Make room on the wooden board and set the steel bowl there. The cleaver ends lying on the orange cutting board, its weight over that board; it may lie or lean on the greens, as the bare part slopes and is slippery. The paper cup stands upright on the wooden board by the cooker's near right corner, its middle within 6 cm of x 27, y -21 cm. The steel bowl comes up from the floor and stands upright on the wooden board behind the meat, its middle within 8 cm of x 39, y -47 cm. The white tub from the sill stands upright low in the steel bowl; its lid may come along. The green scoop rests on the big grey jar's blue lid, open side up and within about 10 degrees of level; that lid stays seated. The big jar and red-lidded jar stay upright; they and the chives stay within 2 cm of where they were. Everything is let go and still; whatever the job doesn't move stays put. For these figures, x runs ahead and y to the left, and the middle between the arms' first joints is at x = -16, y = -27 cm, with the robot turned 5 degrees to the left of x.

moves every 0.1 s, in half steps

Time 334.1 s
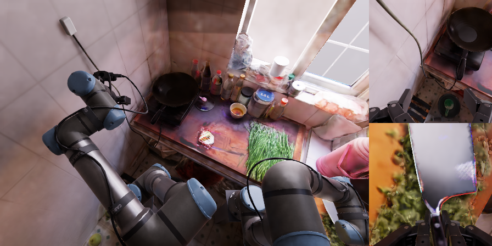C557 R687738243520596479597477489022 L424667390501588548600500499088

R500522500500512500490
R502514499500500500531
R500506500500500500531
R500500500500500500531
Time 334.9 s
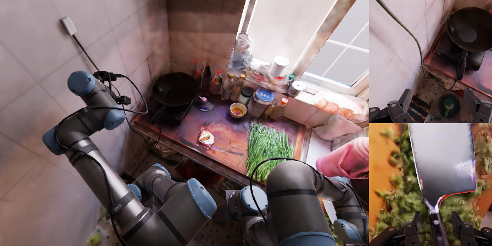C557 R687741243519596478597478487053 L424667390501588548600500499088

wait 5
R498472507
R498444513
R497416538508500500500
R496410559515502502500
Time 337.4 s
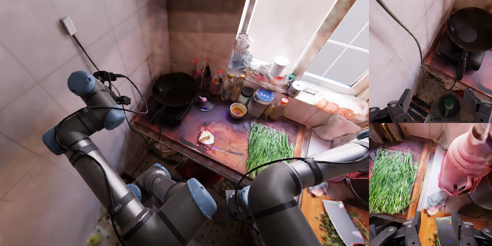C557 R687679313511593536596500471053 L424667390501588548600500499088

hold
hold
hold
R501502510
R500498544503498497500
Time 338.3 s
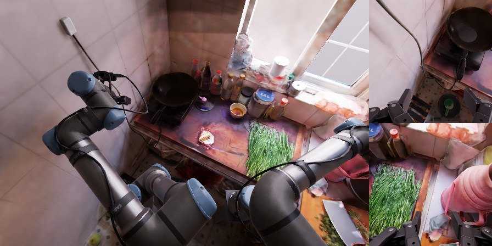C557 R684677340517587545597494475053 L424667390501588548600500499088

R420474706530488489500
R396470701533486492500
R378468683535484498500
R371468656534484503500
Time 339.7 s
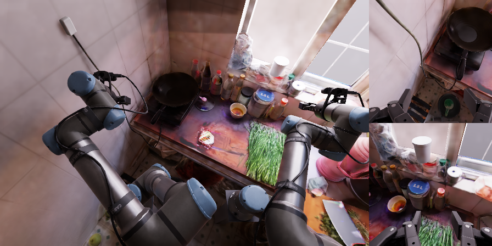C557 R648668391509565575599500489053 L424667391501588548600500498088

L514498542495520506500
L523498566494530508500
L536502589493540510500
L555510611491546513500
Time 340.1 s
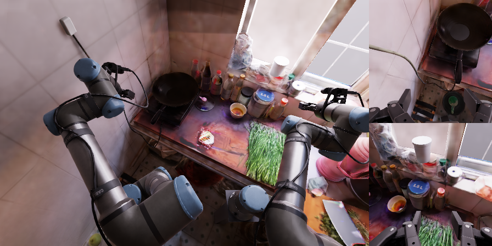C557 R648668391509565575599500489053 L429667404505590543598505478088

L582522632490554517500
L612536649491560519500
L648554659492566521500
L688572658492568521500
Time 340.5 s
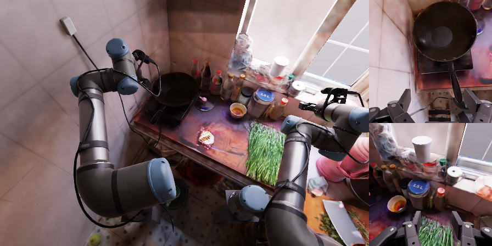C557 R648668391509565575599500489053 L451675431509593535581513442088

L728594648494570523500
L767612629497572524500
L678578573498546515500
L694588552498546515500
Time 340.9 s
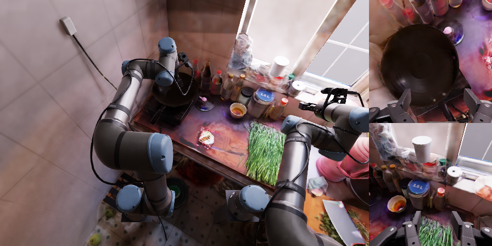C557 R648668391509565575599500489053 L491692451510595529551520416088

L736608538499552517500
L710598528500546515500
L705602503502542514500
L729618479503546516500
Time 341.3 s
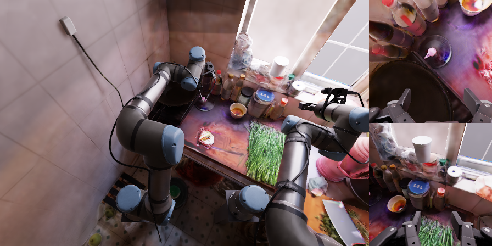C557 R648668391509565575599500489053 L530710455509596526522524405088

L703604476502542514500
L680600460501536512500
L689608441503538512500
L737638412504548515500
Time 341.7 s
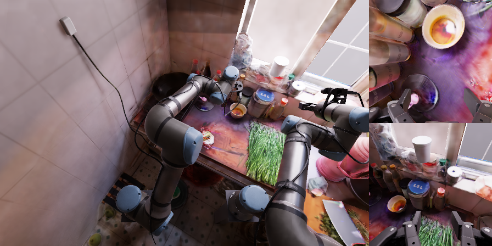C557 R648668391509565575599500489053 L570732446507596526494526404088

L686616415506538513500
L636588429505528509500
L580554454502516506500
L534524480501508502500
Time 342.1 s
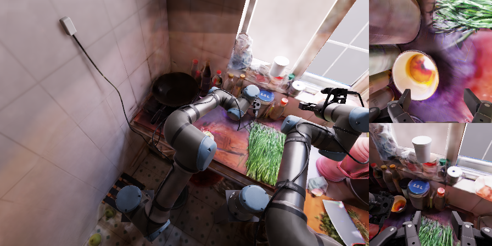C557 R648668391509565575599500489053 L593746434506596527476527407088

L507506496
hold
hold
hold
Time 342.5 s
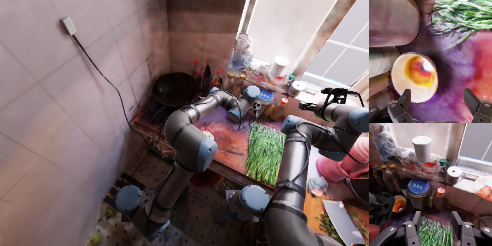C557 R648668391509565575599500489053 L593747434506596527476528407088

L503512503500500500460
L506522505500500500460
L506532507500500500460
L507532508500500500464
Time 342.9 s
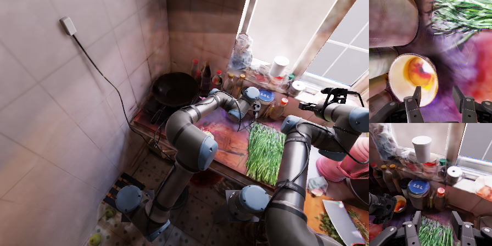C557 R648668391509565575599500489053 L594750435506596527476528407052

L509532508500500500479
L509528508500500500488
L506528507
L505530509
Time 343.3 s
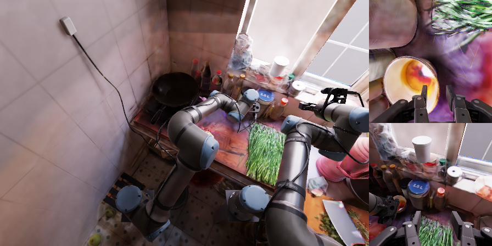C557 R648668391509565575599500489053 L595756436506596527476528407035

L503532510
L503534510
L502522506
L501512504500500500465
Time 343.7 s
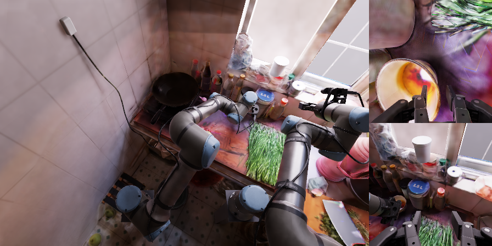C557 R648668391509565575599500489053 L595760437506596527476528407035

L501502502500500500465
L501502502500500500465
L501502502500500500481
L500502500500500500493
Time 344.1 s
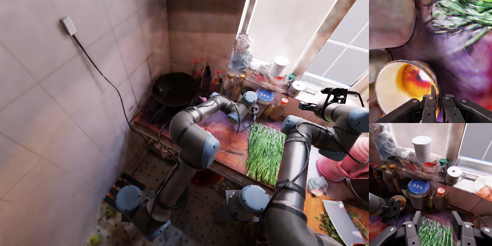C557 R648668391509565575599500489053 L595761437506596527476528407008

L500502500500500500493
L500502500500500500493
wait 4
L488482495
L478464490
L464440483
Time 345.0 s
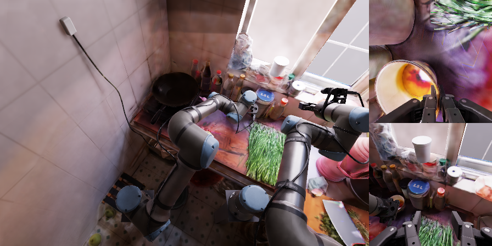C557 R648668391509565575599500489053 L593758436506596527476527407008

L461426480
L461432482
L469442486
L483468492
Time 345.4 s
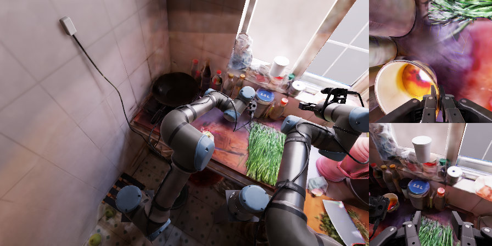C557 R648668391509565575599500489053 L587747434506596527476527407008

L494482495
L500494500
L500494500
L500494500
L502494499
L502496499
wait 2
L494496500
L476496497
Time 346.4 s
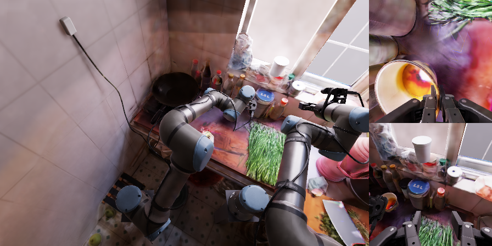C557 R648668391509565575599500489053 L586746433506596527476528407008

L450494492500498500493
L423494487500496500493
L400492479500494500493
L381492470500492500493
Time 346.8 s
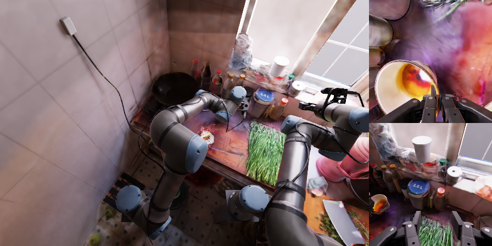C557 R648668391509565575599500489053 L571744430505596527478528406008

L367494459500492500493
L357498446500492500493
L352504435500492500493
L350510423500490500493
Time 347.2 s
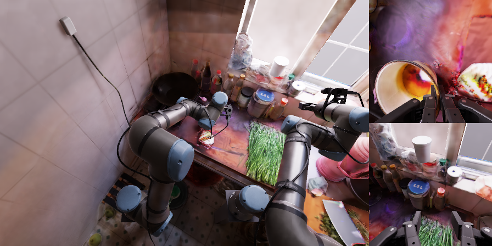C557 R648668391509565575599500489053 L545744420504596527484528405008

L356516413500490500493
L362522407500492500493
L375524405500492500493
L388526408500492500493
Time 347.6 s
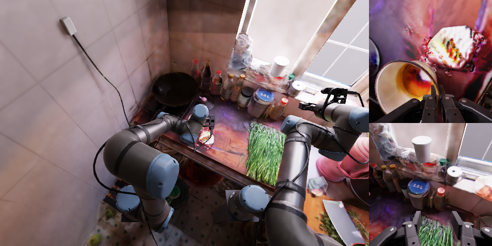C557 R648668391509565575599500489053 L520748402502596527489528404008

L406526413500494500493
L424526426500496500493
L446522443
L467514464
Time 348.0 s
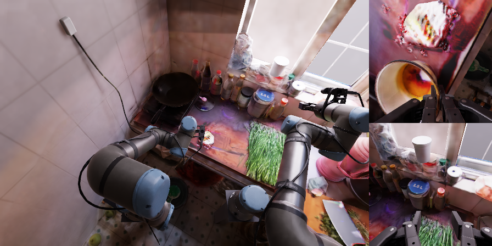C557 R648668391509565575599500489053 L507752390502596528492528404008

L485506484
L495502497
hold
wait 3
L499514498
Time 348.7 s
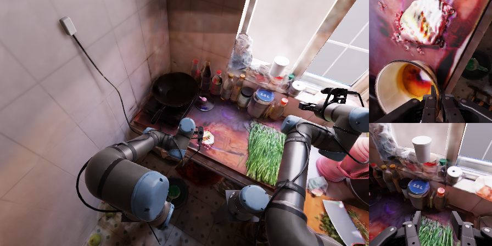C557 R648668391509565575599500489053 L506752389502596528492528404008

L500526500
L500534500
L500534500
L499534498
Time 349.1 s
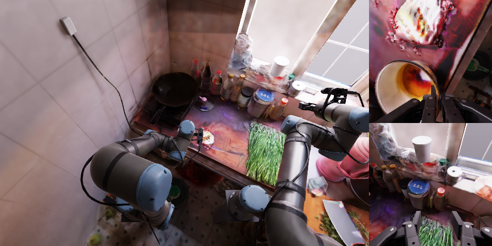C557 R648668391509565575599500489053 L506758389502596528492528404008

L499522498500498500536
L500508500500498500536
L500500500500498500536
L500500500500500500525
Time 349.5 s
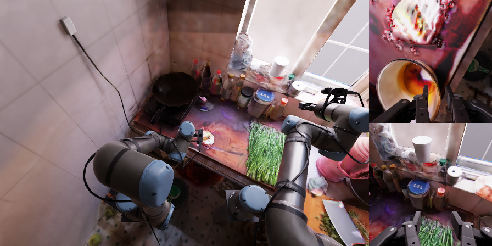C557 R648668391509565575599500489053 L506760388502596528492528404037

L500500500500500500513
hold
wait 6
L500474492
L499450484
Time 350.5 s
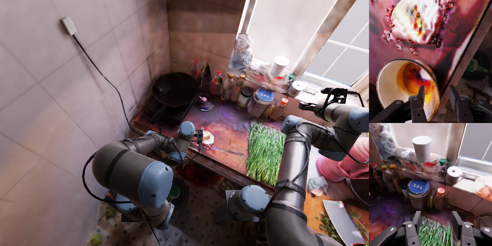C557 R648668391509565575599500489053 L505758387502596527492527404044

L503420466
L503412451
L505406438
L506410436
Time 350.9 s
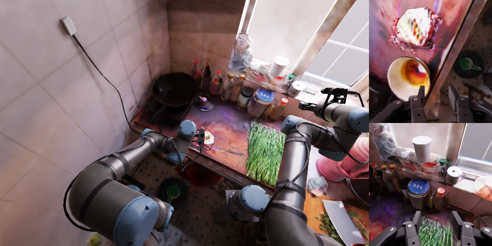C557 R648668391509565575599500489053 L506742378502596527492527404044

L507426444
L506440455
L502466477
L502484491
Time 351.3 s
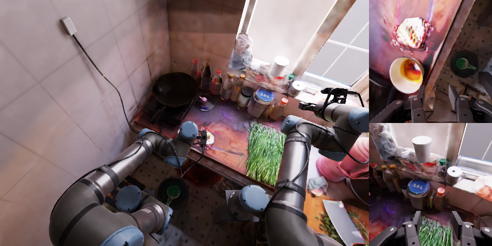C557 R648668391509565575599500489053 L507733371502596527492527404044

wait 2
L503500497
L508504485500498500500
L517512464498496501500
L524520441496494501500
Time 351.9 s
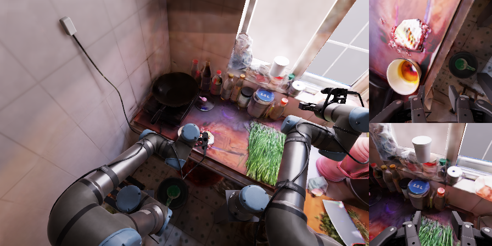C557 R648668391509565575599500489053 L509734367501596527494527404044

L529526421495494504500
L530530404495494504500
L526534390495492506500
L521536379497490505500
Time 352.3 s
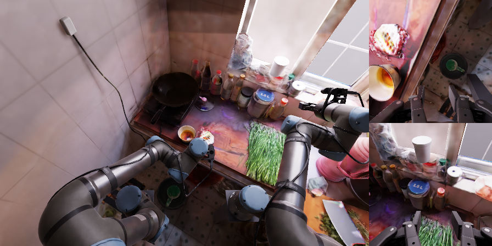C557 R648668391509565575599500489053 L514740349497597524498524403044

L514536371500490506500
L505536367502490508500
L494536364505490509500
L482534368509490508500
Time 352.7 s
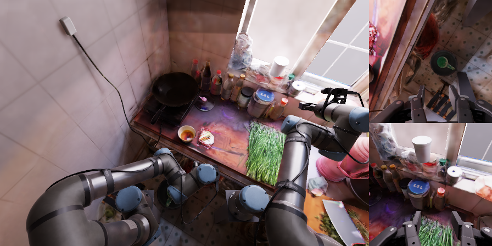C557 R648668391509565575599500489053 L515746325491596525503526403044

L471534373510490507500
L461532380512492505500
L454528391514492504500
L447526403517494501500
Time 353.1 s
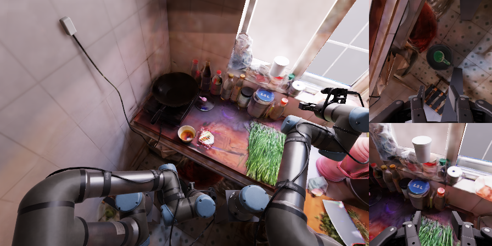C557 R648668391509565575599500489053 L508752303486594533507534406044

L446522416519494501500
L443520427518496499500
L447516440516496497500
L451514452515498496500
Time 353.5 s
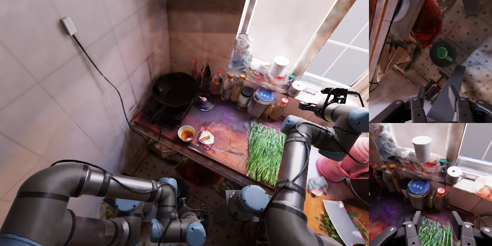C557 R648668391509565575599500489053 L498755290486589543510544411044

L458510462513500494500
L464508471513500494500
L474506481509500495500
L483504490506500498500
